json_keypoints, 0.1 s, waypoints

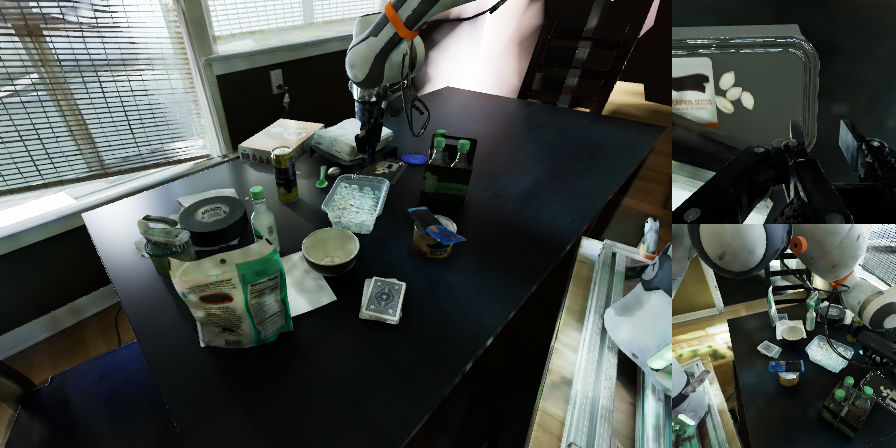R 652 -228 79, 0 0 -100, -16 99 0, 33. Camera 192 502 480, 51 -63 -59, -79 -61 -4
{"arm": {"points": [651.8, -228.0, 199.2, 656.2, -254.6, 79.3, 647.9, -202.3, 79.1]}}

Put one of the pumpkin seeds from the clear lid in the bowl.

{"arm": {"points": [655.2, -231.0, 157.9, 659.5, -257.3, 37.9, 651.2, -204.1, 38.0]}}
